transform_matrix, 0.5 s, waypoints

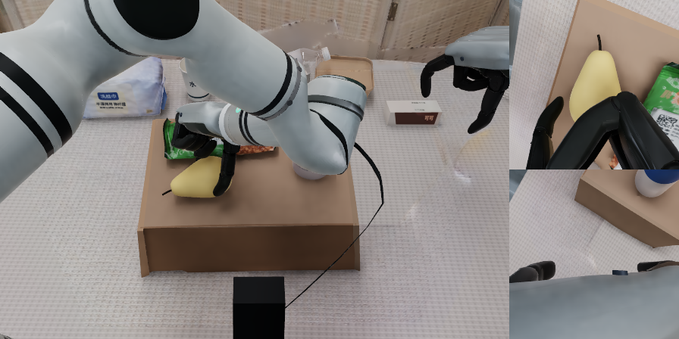R 425 -272 255, -18 30 -94, 85 52 0, 79, tips -3 88 132, -11 151 143, -18 80 87, -32 84 75, -49 86 65. L 386 80 150, -16 -7 -98, 89 43 -17, 76, tips 23 81 133, 41 145 145, 31 82 79, 47 86 69, 60 82 58. Camera -65 1 689, 65 1 -76, 2 -100 0
right matrix: -0.489 0.854 -0.176 0.425 0.801 0.520 0.298 -0.272 0.346 0.004 -0.938 0.255; gripper: 0.079; thumb: -0.003 0.088 0.132; index: -0.011 0.151 0.143; middle: -0.018 0.080 0.087; ring: -0.032 0.084 0.075; little: -0.049 0.086 0.065
left matrix: -0.432 0.888 -0.156 0.386 0.902 0.426 -0.074 0.080 0.001 -0.173 -0.985 0.150; gripper: 0.076; thumb: 0.023 0.081 0.133; index: 0.041 0.145 0.145; middle: 0.031 0.082 0.079; ring: 0.047 0.086 0.069; little: 0.060 0.082 0.058

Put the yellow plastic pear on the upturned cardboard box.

right matrix: -0.489 0.854 -0.177 0.425 0.801 0.520 0.297 -0.272 0.346 0.004 -0.938 0.255; gripper: 0.084; thumb: -0.003 0.089 0.131
left matrix: -0.432 0.889 -0.155 0.388 0.902 0.425 -0.075 0.091 -0.001 -0.172 -0.985 0.197; gripper: 0.083; thumb: 0.023 0.080 0.133
